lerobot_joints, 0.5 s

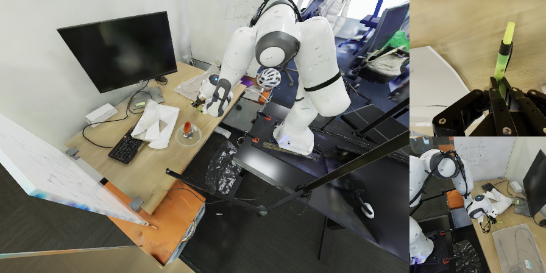R joints 36 40 -22 -133 15 195 22, 600 66 51, 47 -13 -87, 30 95 1, 11. Camera 119 695 801, 31 -48 -82, -83 -55 0
{"j1.pos": 35.9, "j2.pos": 39.8, "j3.pos": -22.1, "j4.pos": -132.8, "j5.pos": 15.3, "j6.pos": 195.1, "j7.pos": 22.0, "grip.pos": 12}

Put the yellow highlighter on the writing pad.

{"j1.pos": 37.1, "j2.pos": 36.9, "j3.pos": -23.3, "j4.pos": -135.0, "j5.pos": 15.4, "j6.pos": 192.6, "j7.pos": 20.0, "grip.pos": 0}
